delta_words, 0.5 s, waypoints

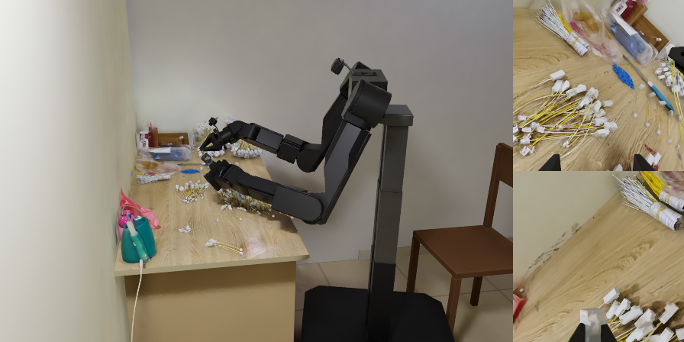R -223 634 2009, -88 45 -14, 19 61 77, 8. L -176 657 1779, -56 21 80, 60 -57 56, 39. Camera 798, 0 34 94, 100 0 0

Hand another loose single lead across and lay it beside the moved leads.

R left 36 up 17 near 56 tipnear 2 ccw 8 tipleft 8 close 8 L left 24 up 6 away 56 tipaway 8 open 1
